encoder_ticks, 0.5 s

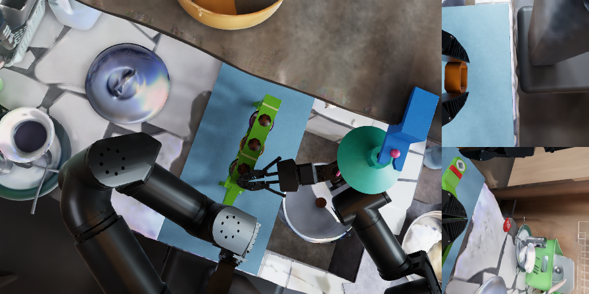R joints -39 -21 57 -92 -21 13 68, 321 148 350, -42 84 -34, 89 45 1, 0. L joints -111 50 -138 -150 -19 6 -63, 166 135 294, -9 -1 -100, 6 100 -1, 38. Camera 217 299 1380, 16 -7 -98, 33 -94 12
1600,1811,2694,997,1810,2197,2818,0,786,2611,475,340,1835,2113,1336,38

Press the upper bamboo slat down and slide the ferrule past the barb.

1600,1811,2694,997,1810,2197,2818,0,763,2646,449,343,1819,2074,1337,0
